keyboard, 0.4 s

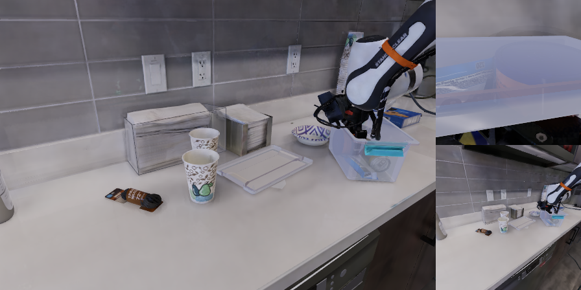R 428 367 822, 12 96 23, 7 -24 97, 88. Camera 404, 0 40 91, 100 0 0

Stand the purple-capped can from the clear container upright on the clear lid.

-
